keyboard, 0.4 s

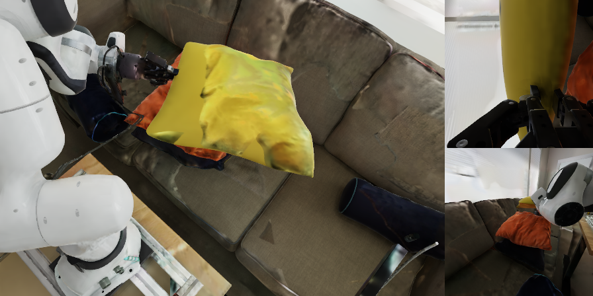R -132 718 602, 98 7 -16, -6 100 3, 18. Camera 1316, 0 89 45, 100 0 0

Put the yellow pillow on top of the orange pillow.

> a57 f5 w15 k1 q7 l3 x18
